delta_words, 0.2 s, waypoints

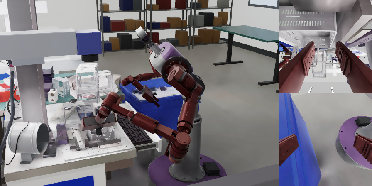R 145 924 2303, 73 69 4, 2 4 -100, 92. L -232 738 1485, -26 64 73, -94 0 -34, 34. Base. Camera 841, 0 34 94, 100 0 0

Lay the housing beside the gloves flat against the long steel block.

R right 0 L right 31 up 2 away 12 tipnear 2 close 1 B500500500
